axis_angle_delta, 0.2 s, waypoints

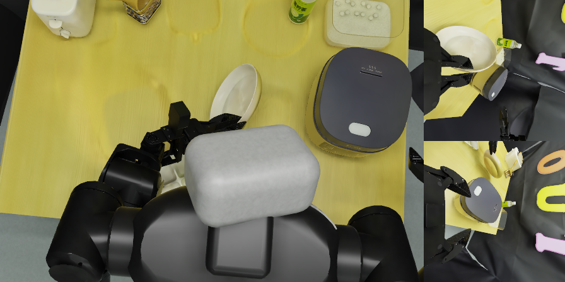R 261 -450 282, 74 30 -60, 38 -92 0, 92. L 286 -19 186, 43 -83 -36, -74 -55 38, 9. Camera 60 37 1268, 16 1 -99, 8 -100 0

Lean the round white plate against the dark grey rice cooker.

left position: 1.1 -5.3 1.7; rotation: -0.89 0.34 0.31 12.8; gripper: 0.0
